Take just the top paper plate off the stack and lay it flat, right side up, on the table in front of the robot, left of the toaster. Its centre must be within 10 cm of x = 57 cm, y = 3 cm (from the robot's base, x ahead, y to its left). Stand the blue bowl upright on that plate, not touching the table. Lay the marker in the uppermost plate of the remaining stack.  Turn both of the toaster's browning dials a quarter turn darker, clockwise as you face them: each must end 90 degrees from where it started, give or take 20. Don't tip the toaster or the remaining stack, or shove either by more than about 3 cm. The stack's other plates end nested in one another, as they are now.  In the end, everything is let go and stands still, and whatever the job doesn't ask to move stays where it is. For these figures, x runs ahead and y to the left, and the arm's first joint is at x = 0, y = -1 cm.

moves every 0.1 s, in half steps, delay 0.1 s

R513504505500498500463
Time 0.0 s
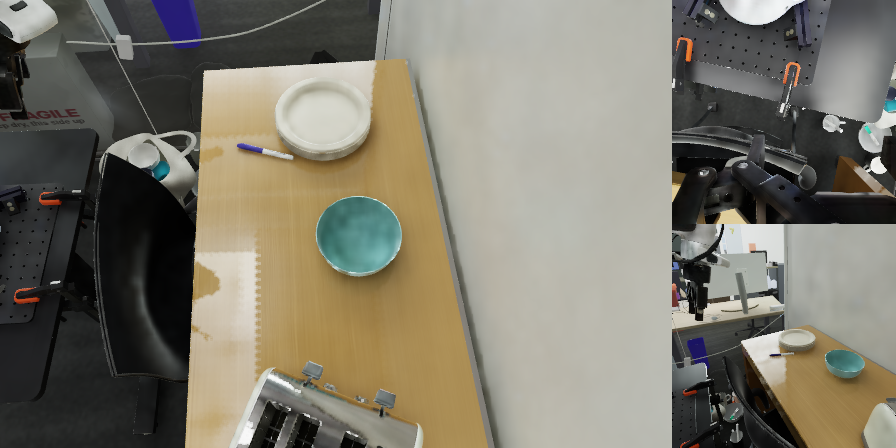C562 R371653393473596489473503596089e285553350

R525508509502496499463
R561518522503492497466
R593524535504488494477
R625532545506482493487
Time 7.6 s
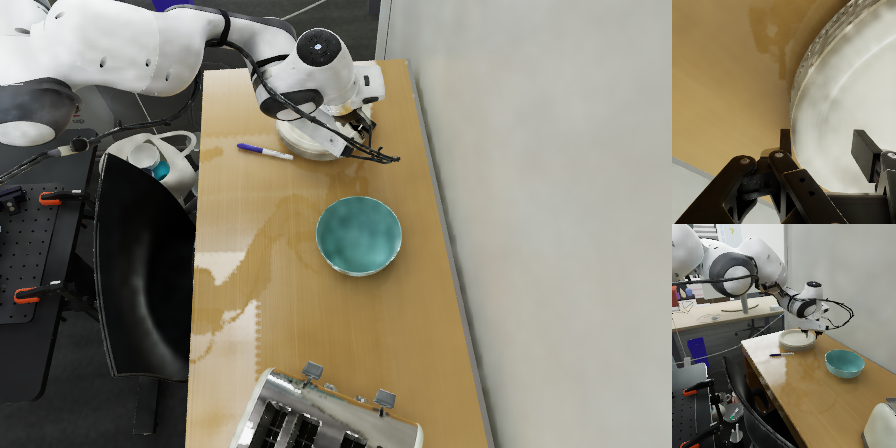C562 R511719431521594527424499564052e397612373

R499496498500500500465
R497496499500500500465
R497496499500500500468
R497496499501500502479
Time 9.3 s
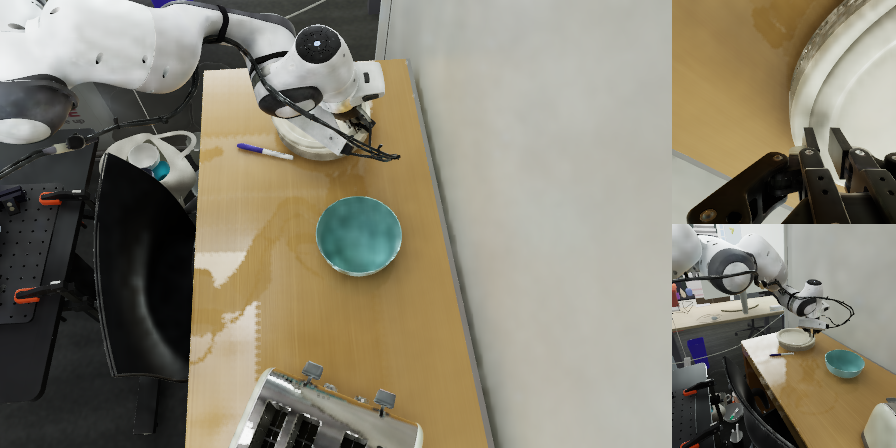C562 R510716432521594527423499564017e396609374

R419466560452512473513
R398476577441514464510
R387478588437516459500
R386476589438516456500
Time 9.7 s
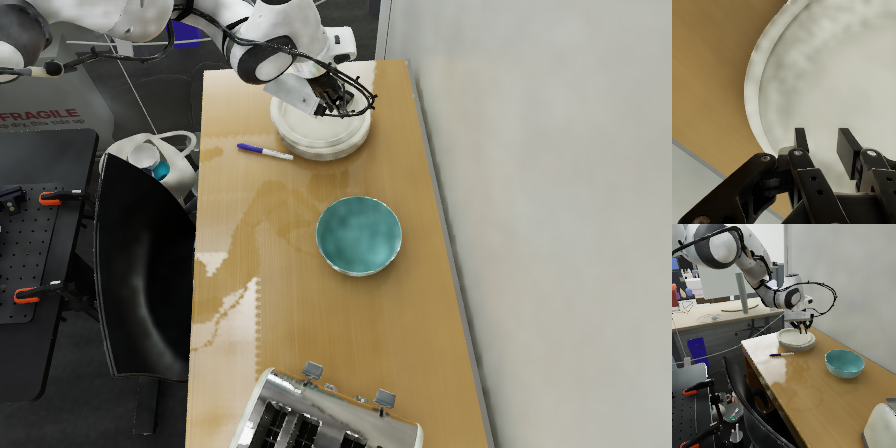C562 R499713441530595504426521564030e387599389

R391472587439514454500
R396474583439514454500
R400474583439512454500
R418484584441510453500
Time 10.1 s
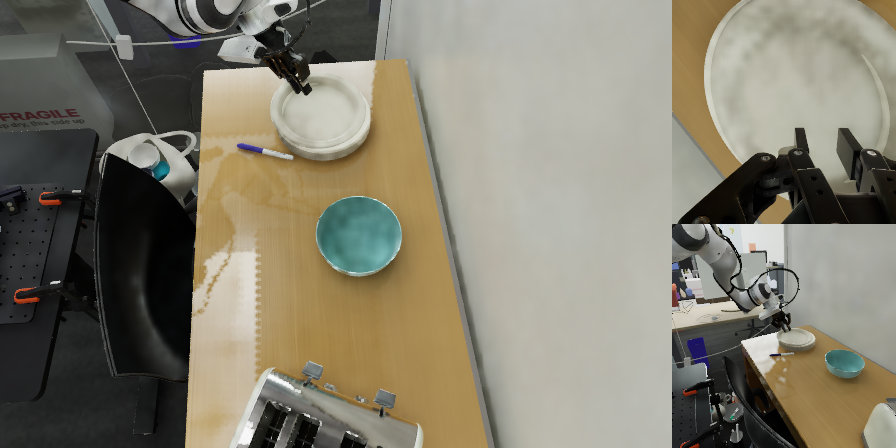C562 R479711453546584472436553556030e368595413

R434496586442508450500
R471520575451502449500
R497540566459498448500
R522546552470494454500
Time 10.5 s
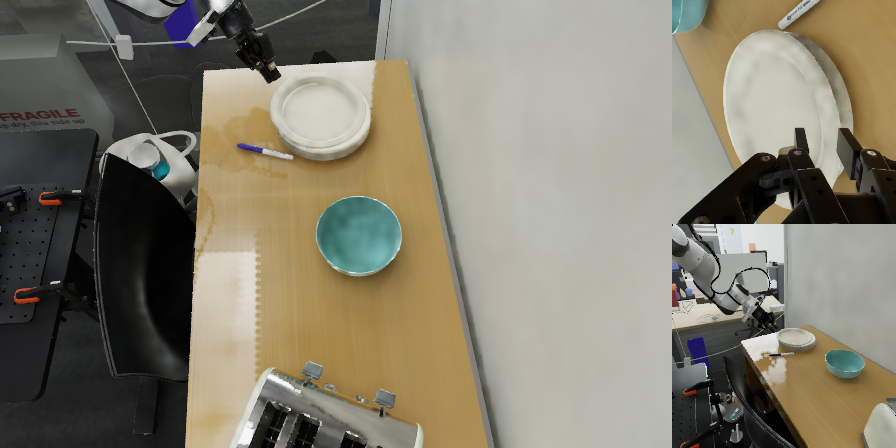C562 R464711460555565447450576541030e353603426

R532544545479492461500
R534524544488492470500
R528506547494490476500
R521494550499490481500
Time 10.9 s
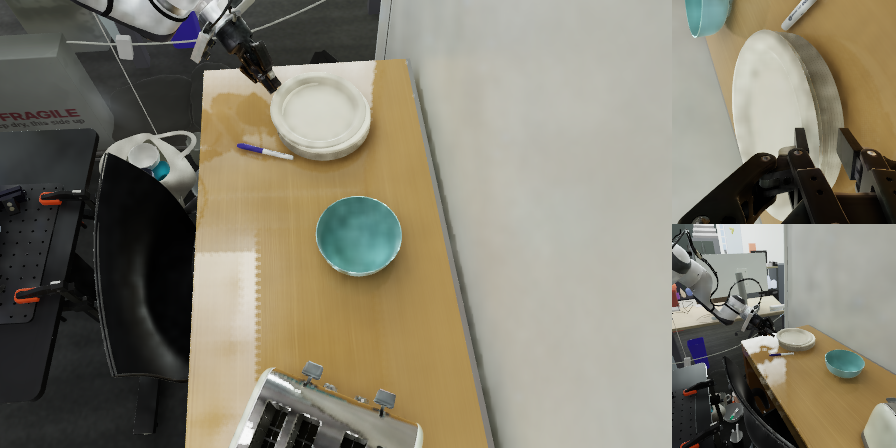C562 R465718460561551440460586531030e351617431

R515490550500492485500
R511490547501492487500
R509494546501492487500
R507498543500492489500
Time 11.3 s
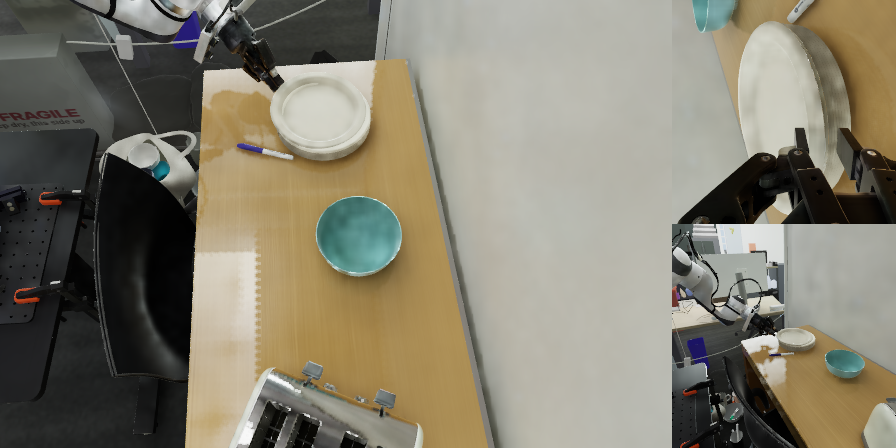C562 R466717461564549440462587530030e351619431

R504500535501494491500
R502498525500496496500
R504494514
R504492505
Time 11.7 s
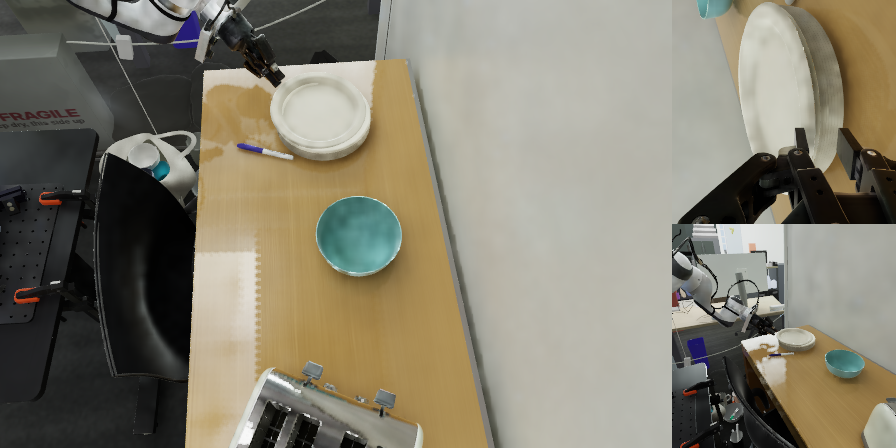C562 R467718466567546442464589529030e351623431

R504494498
R500498496
R498500494
R498502494
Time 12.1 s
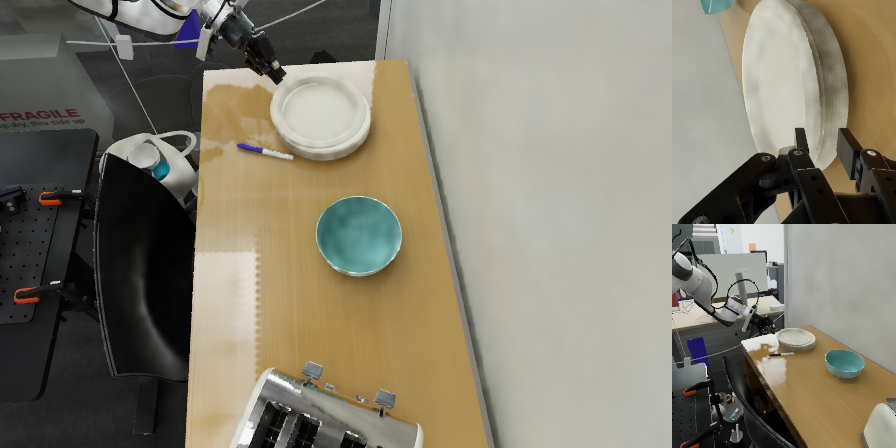C562 R467717466568545442465589529030e351623431

R498502494
R496502495
R496502495
R496502495
R497502497
R497502497
R496500500
R496500500
R496500500
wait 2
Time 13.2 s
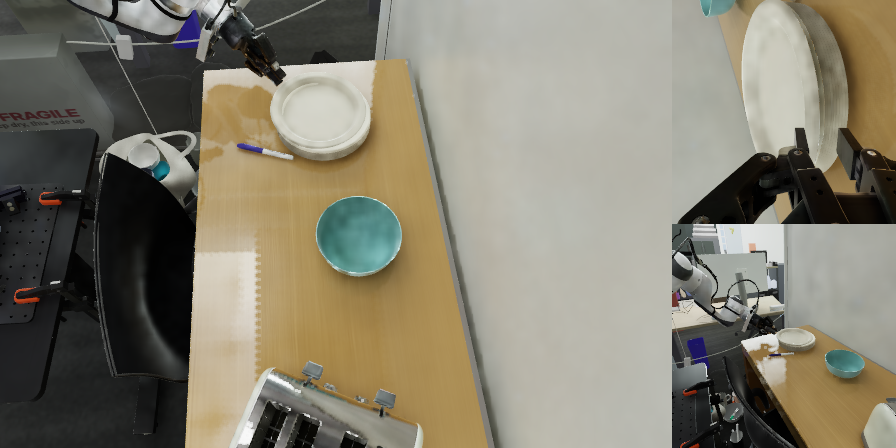C562 R467717466567545442465589529030e351623431

hold
hold
hold
hold
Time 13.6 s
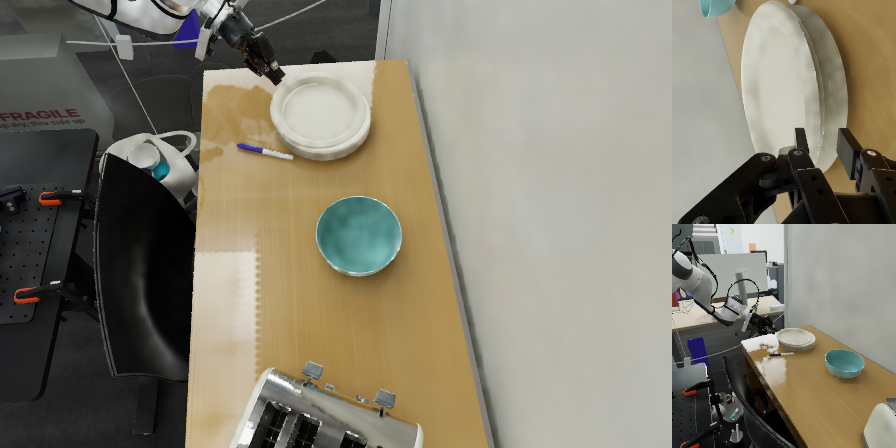C562 R467716466567546442464589529030e351622431

R507500497
R514498492
R522498486
R527498482
R528498484
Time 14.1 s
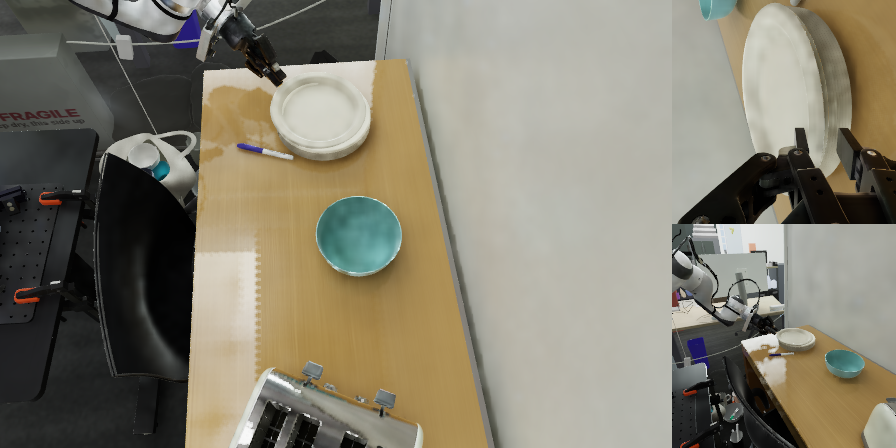C562 R468716464566546441464589529030e352622431

R525498487
R521496493
R516496498
R513492499
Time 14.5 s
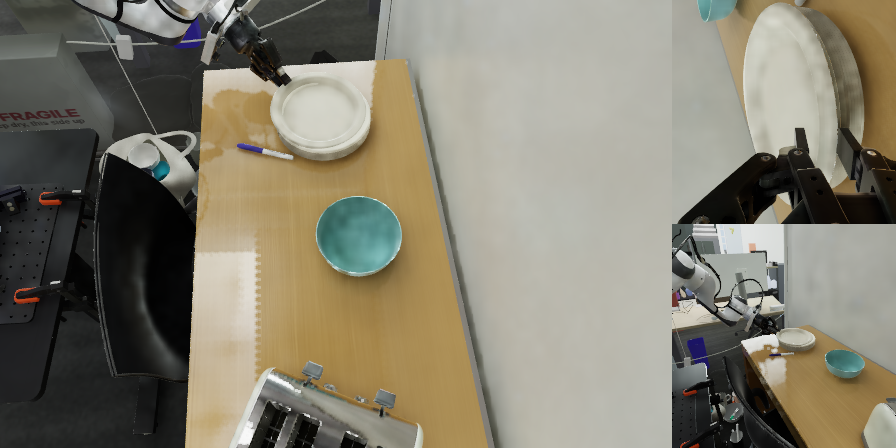C562 R471717462566547441464588530030e353621430

R512488502
R516484496
R520480492
R525482487
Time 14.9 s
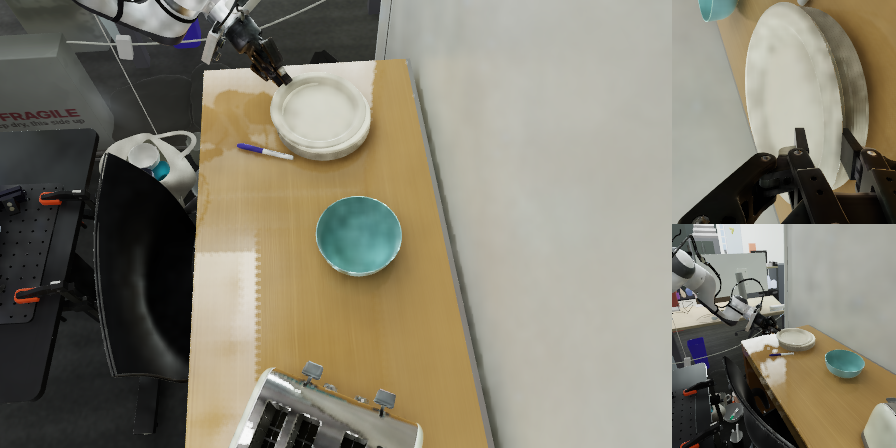C562 R471716461566547441464588530030e354621430

R527486487
R524488490
R522492491500496496500
R523492493498496496500
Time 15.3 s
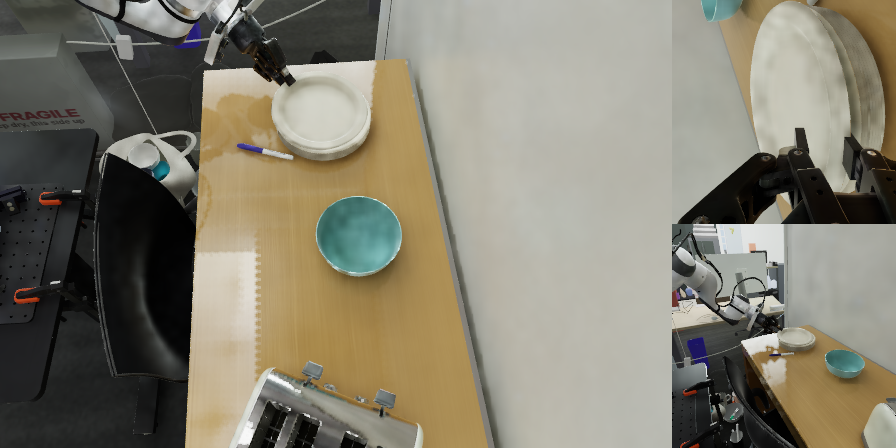C562 R473715459565548441463588531030e355619429

R521492493498496494500
R518492497498496494500
R515494500498496496500
R512494502500496496500
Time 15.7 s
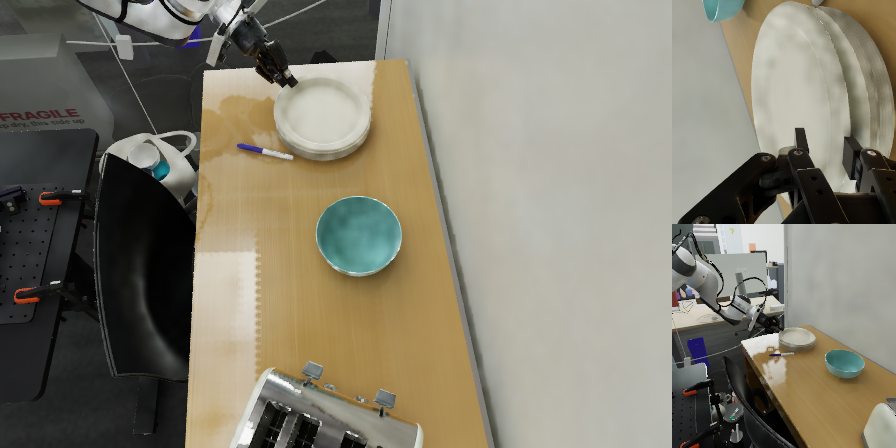C562 R475714458565547441463588530030e355619429

R512494504500496496500
R510494502
R505496502
R503498501498498496470
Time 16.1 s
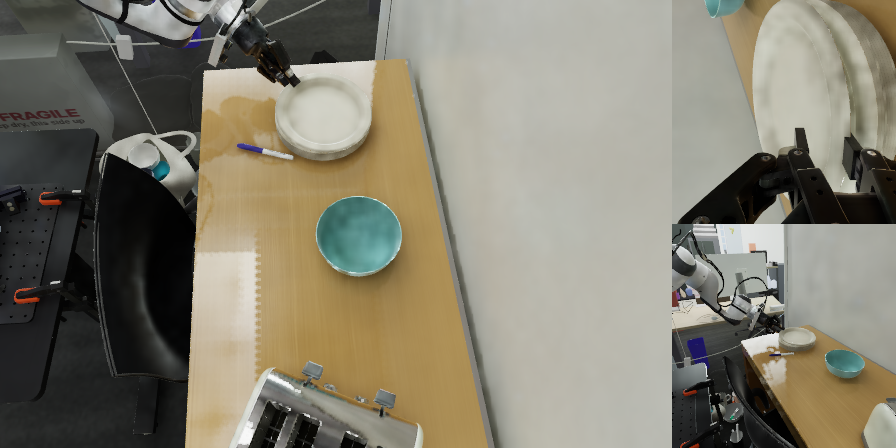C562 R476714458566547442464588530030e355619429

R498500501499500498470
R498502501499500498473
R498502501499500498484
R500502500499500498493
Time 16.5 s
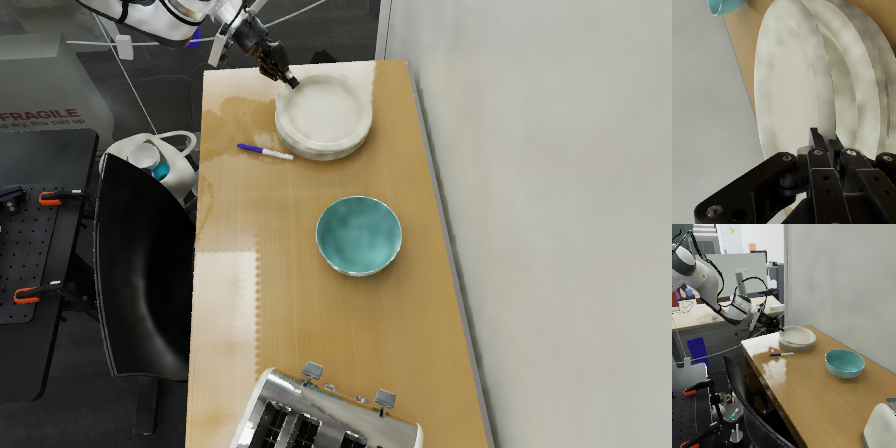C562 R476714458567547442464588529006e355619429

R500502500499500498494
R500502500501500497494
hold
hold
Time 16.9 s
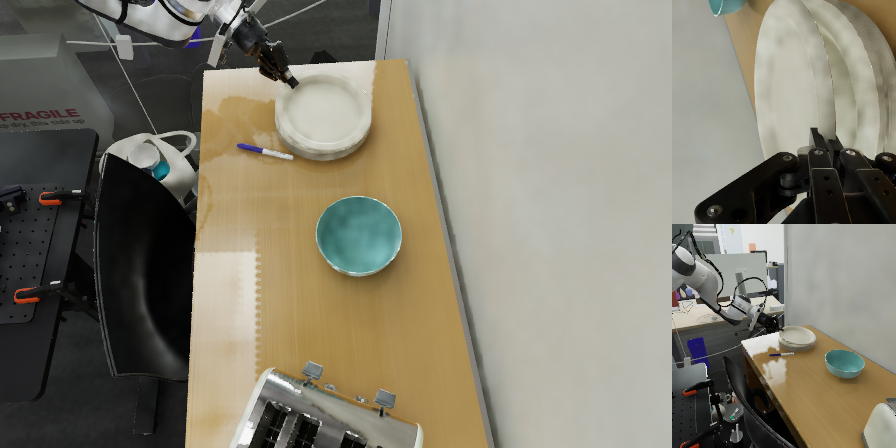C562 R476714458567546442464589529006e355619429

hold
hold
hold
hold
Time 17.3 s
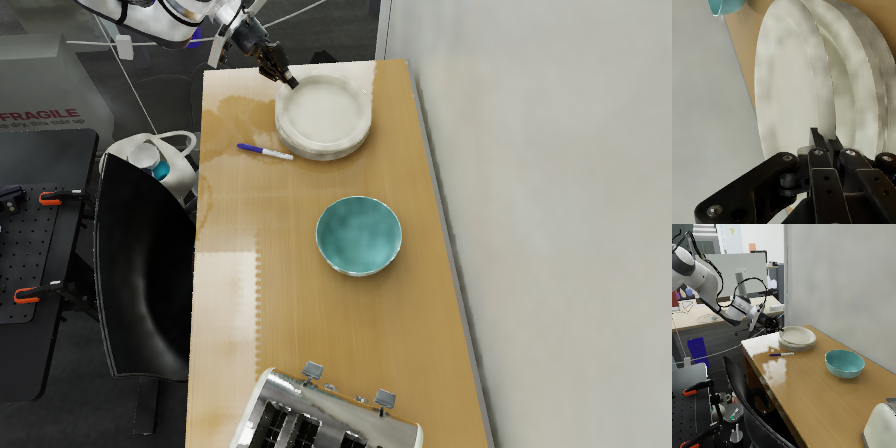C562 R476714458568546442465589529006e354619429

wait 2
R500490500
R500482500
R497458493
R489436485501504502494
R476410463502506504494
R461394443502510506494
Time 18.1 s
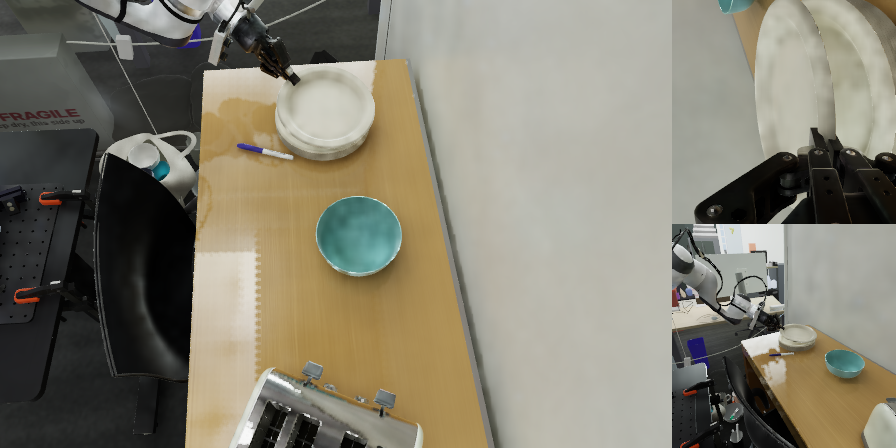C562 R477709457569544442467590529006e353616429

R444388419503512507494
R431392403504512509494
R423420398506512510494
R418446398506512510494
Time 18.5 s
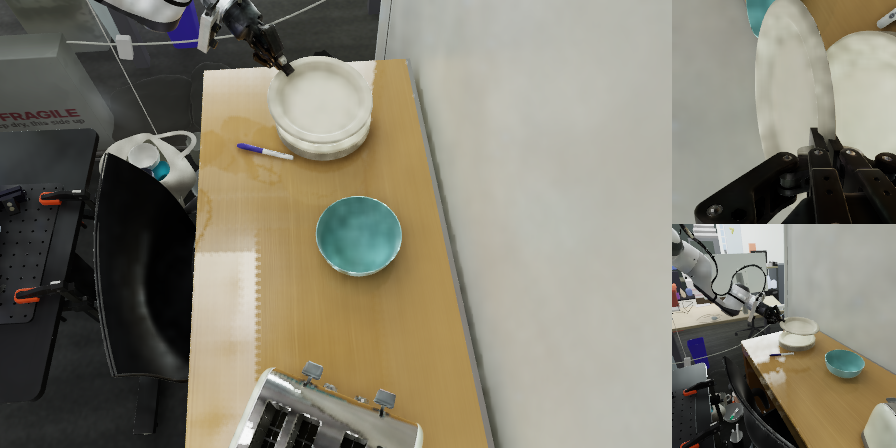C562 R474693448566543439469590530006e348602428

R422468407506510510494
R427484409506510508494
R430492410506510508494
R434494410508510508494
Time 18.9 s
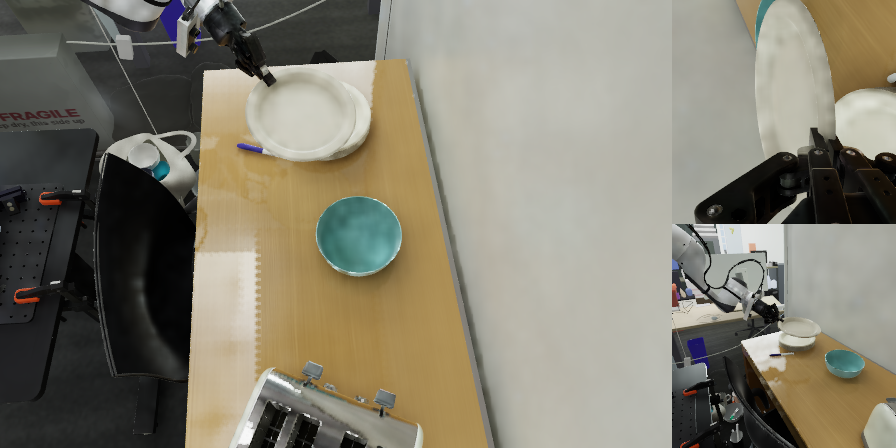C562 R466688434561545435469589533006e343588424

R434494410508510508494
R435494412507510506494
R437494416507510506494
R438508420507510506494
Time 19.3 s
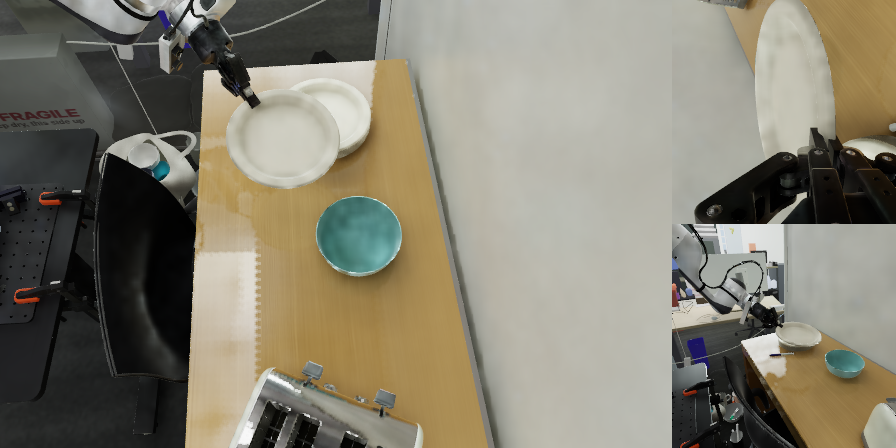C562 R458689420557546432469589535006e341582421

R442520424507510506494
R448526433507508506494
R455538439506508504494
R459546443505506502494
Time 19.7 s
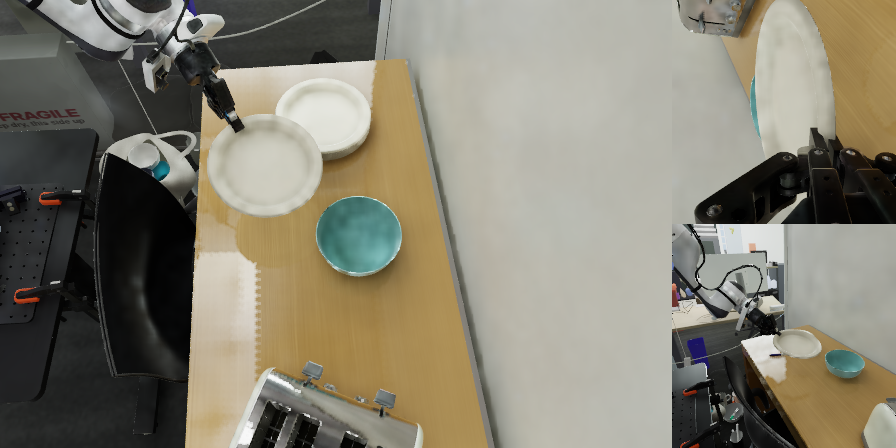C562 R451694408553548430470588538006e339578418

R462552446505506502494
R469562452505506502494
R476572458504506500494
R487566469
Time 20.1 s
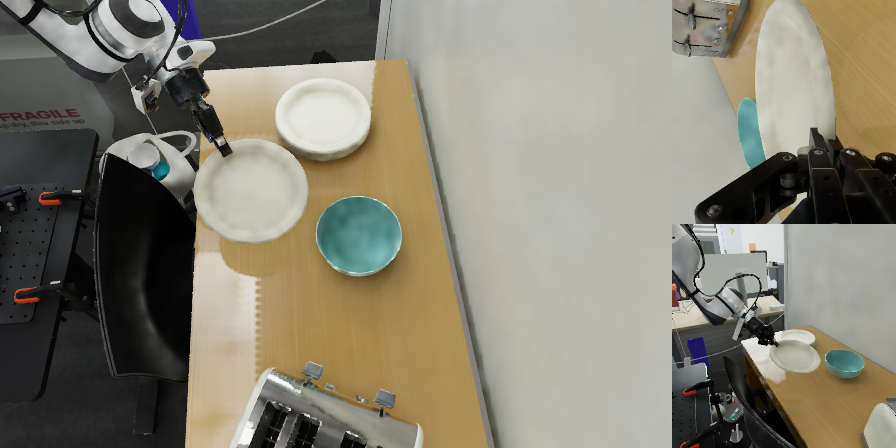C562 R444702399550550429470586540006e340579419

R495574483
R502582495
R508578503
R514572507
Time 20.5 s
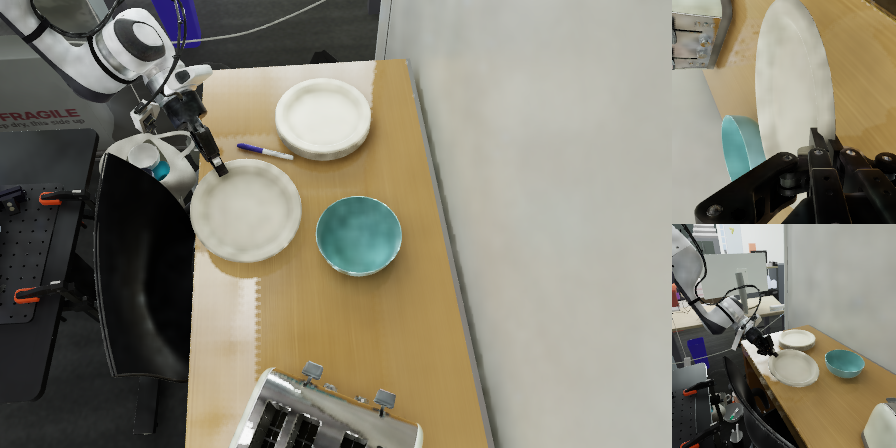C562 R441713395549551429471586541006e341584422

R520552511
R521536515
R520520516
R518512516
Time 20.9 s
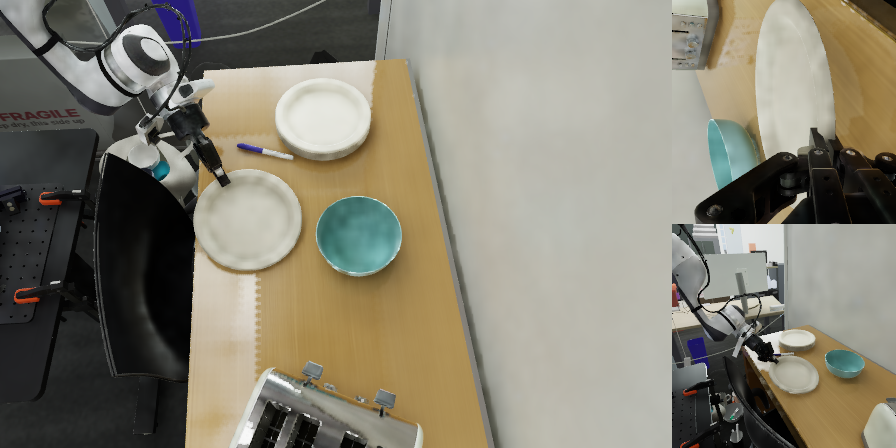C562 R441720394550550429471587540006e343590425

R513508516
R512508514
R512508512
R512508512
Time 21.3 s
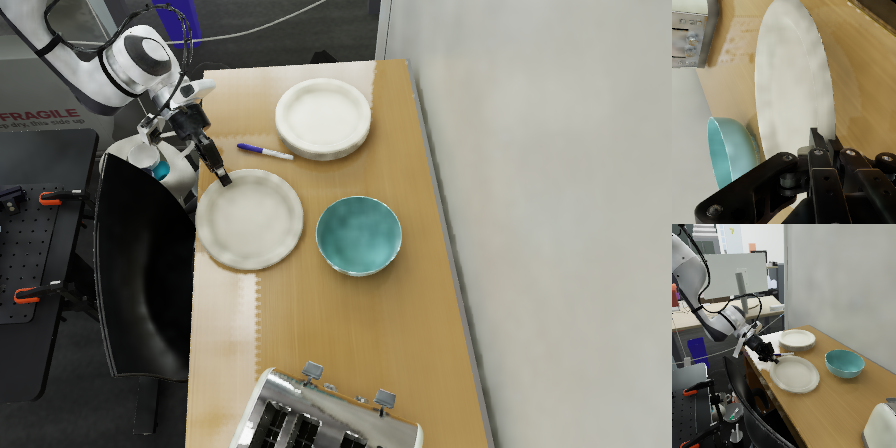C562 R442720394550550429471587540006e343591425

R509510511503504503514
R504512509501502502512
R499518507499502503512
R496518502
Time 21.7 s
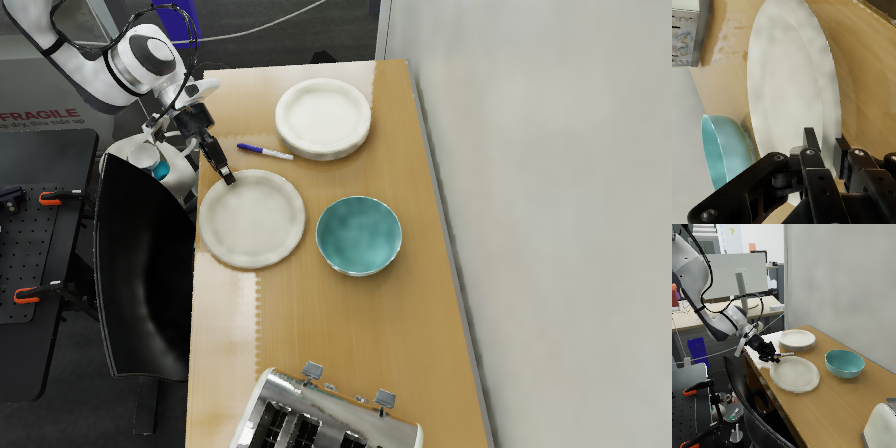C562 R443722396549552430471585543017e345591425

R494520500
R494522500
R489516509
R484510518
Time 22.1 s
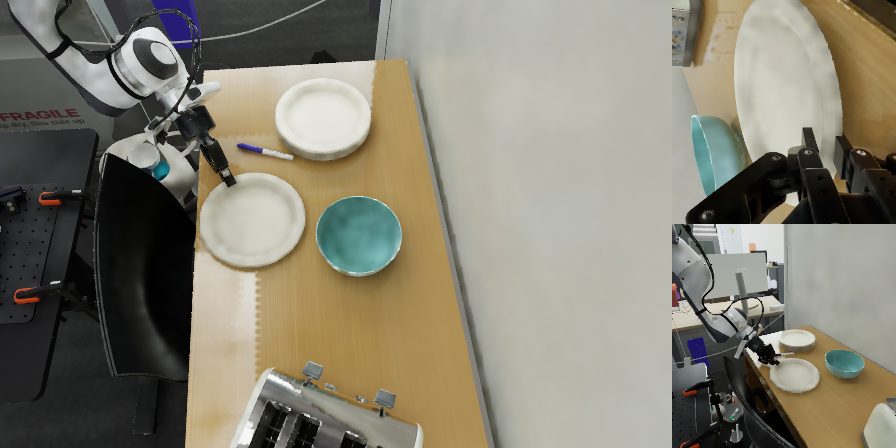C562 R443726397549553430469585543018e347593425

R477496529
R471484534
R478478525497502497500
R476458521
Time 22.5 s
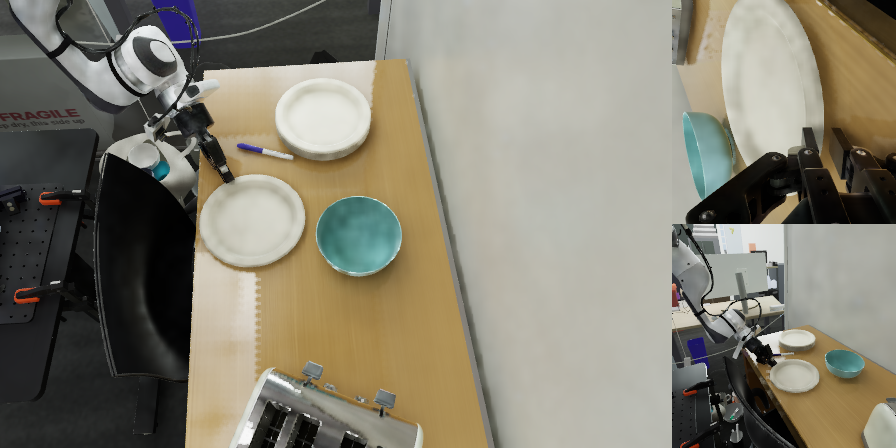C562 R441728402549553431469585543018e346594426

R474438515
R476428510
R476426504
R474442494
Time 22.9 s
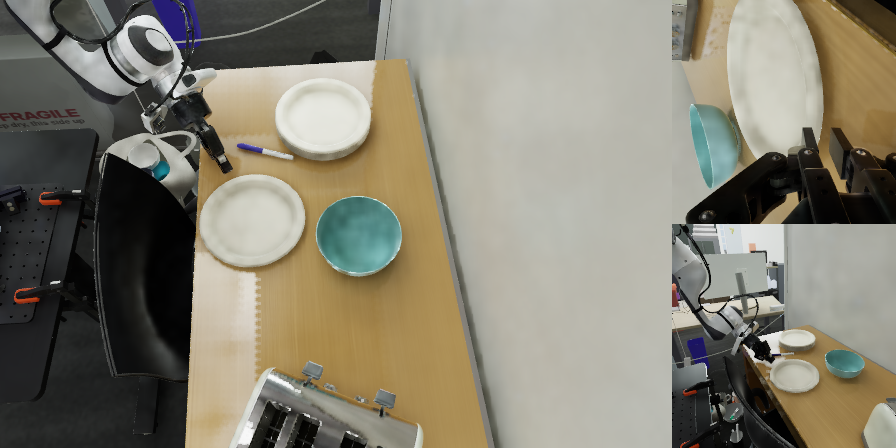C562 R440723406550552431471585544018e344592426

R474456485494502502500
R475468482493502503500
R477474481493500503500
R480476482493500503500
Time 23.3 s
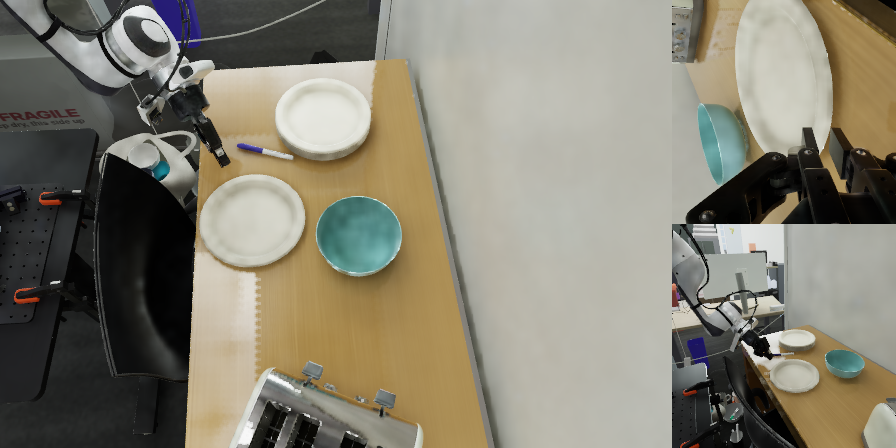C562 R440720407549553431472585545018e343589424

R478476483493500503500
R482478488
R486482493
R494490496
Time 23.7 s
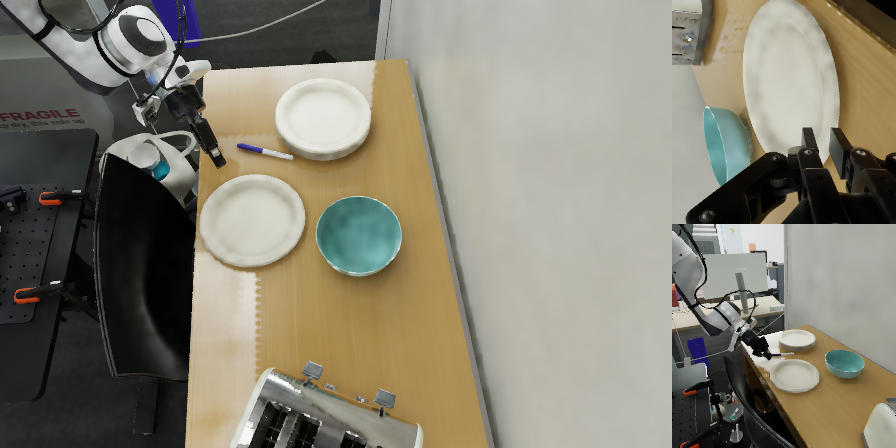C562 R437718405549551429471586542018e342588424

R499496498
hold
R504502498
R504504500
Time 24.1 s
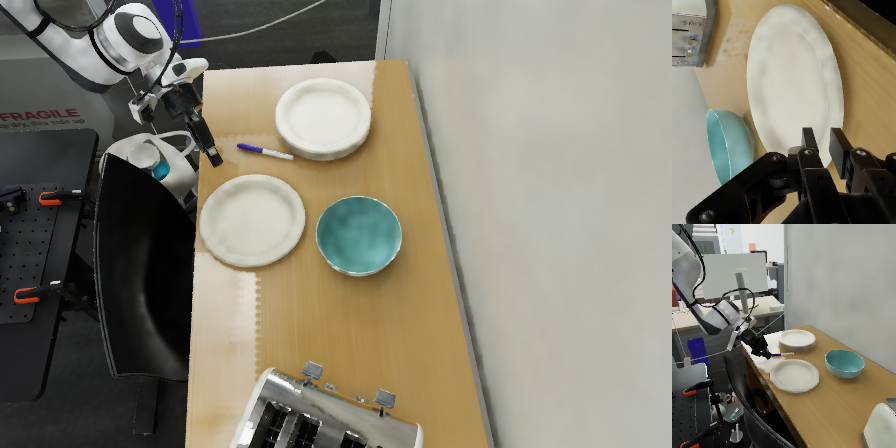C562 R436717405548551429471586542018e341586424

R503504501
R503504501
R503504501
R503504501
R503504501
R503504501
R508494499503500501500
R514484496503498503500
R543470484513496510517
R570458475523494519517
R610456458538490528514
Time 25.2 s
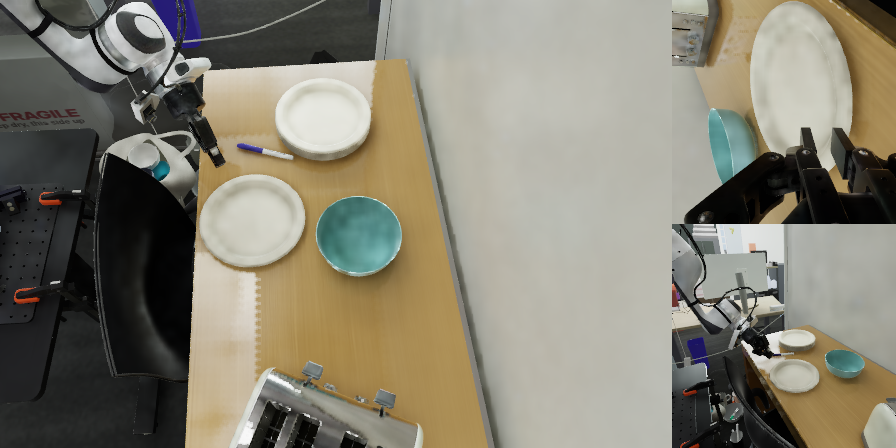C562 R439715404548553430469585543026e343585422

R637458443548488536500
R652460432554486540500
R656462432556484541500
R657466445556484541500
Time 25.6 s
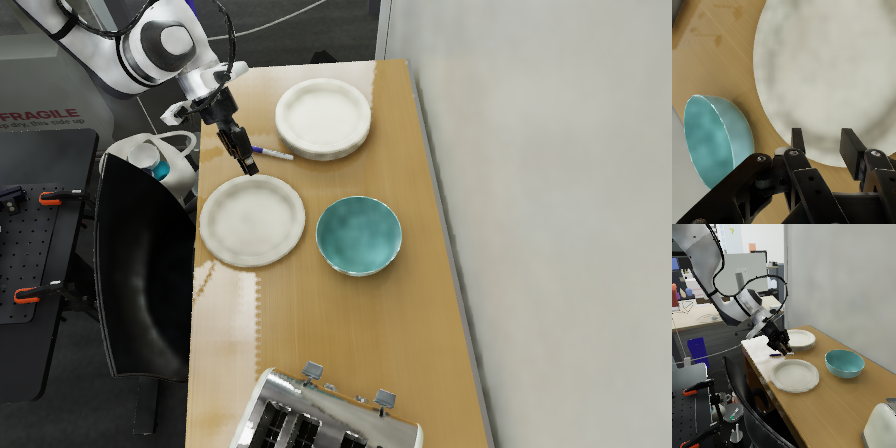C562 R459710394539573444454568557035e357577407

R658468458556482540500
R653474471551482535500
R646480476548482532500
R612494488537486526500
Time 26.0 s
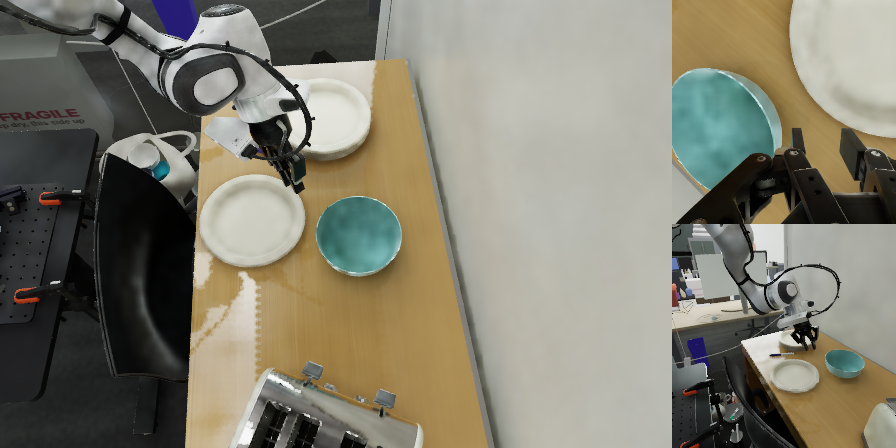C562 R482703382524592470439539569035e374574382

R587506500526488521500
R554522514514492514500
R530530524508494510500
R515532526502496506500
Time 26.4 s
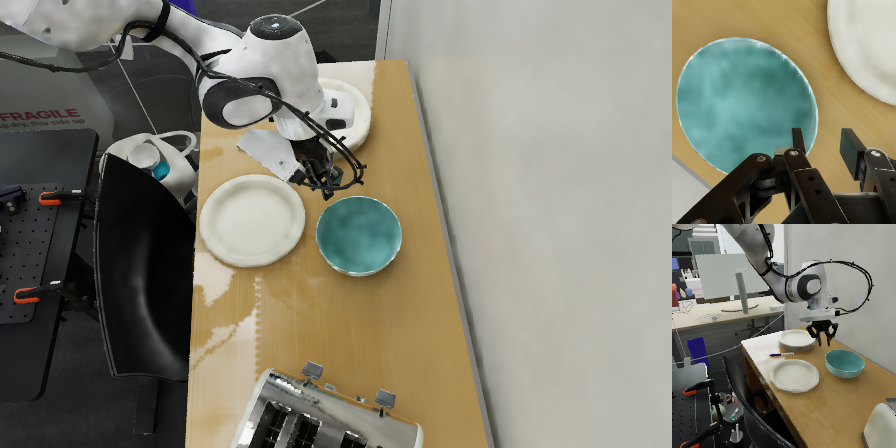C562 R494700378516597484433523570035e382577370

R507526523
R506520515
R505516511
R505514507
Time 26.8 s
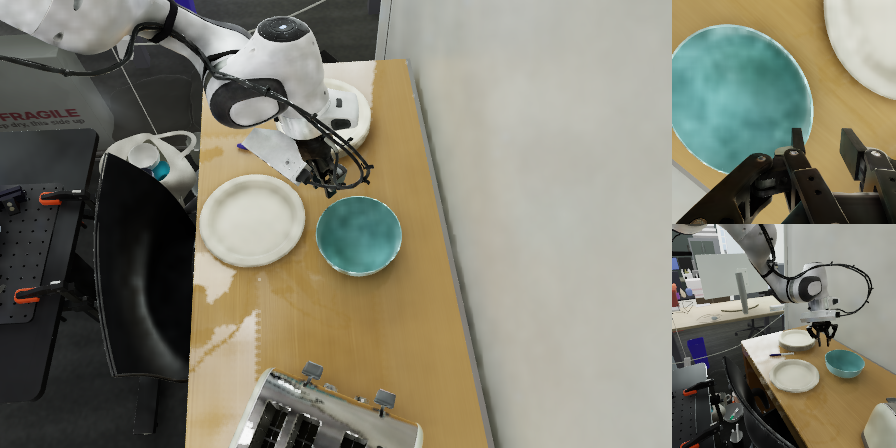C562 R495702380515598485431521570035e384580370

R504512505
R503508503
hold
hold
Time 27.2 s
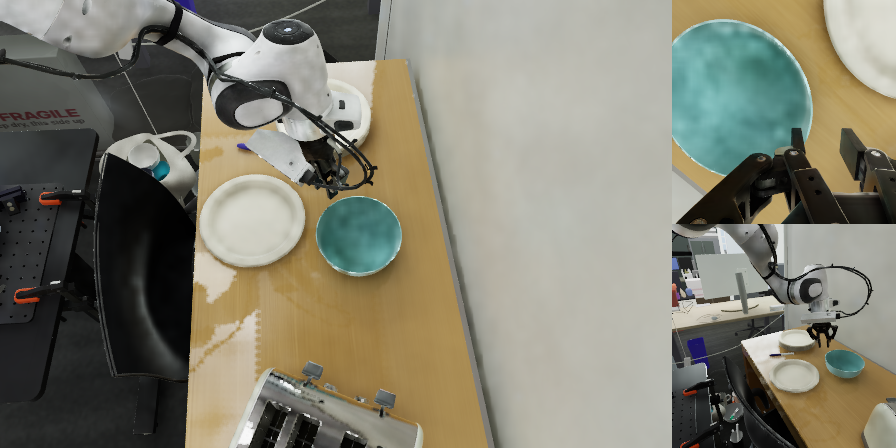C562 R495704381515598485431521569035e385582371

R498496501
R496496502
R496496500
R496498500
R496498500
R497498497
R497498497
R497498497
R498504494
R498512494
R500532489
R503550486
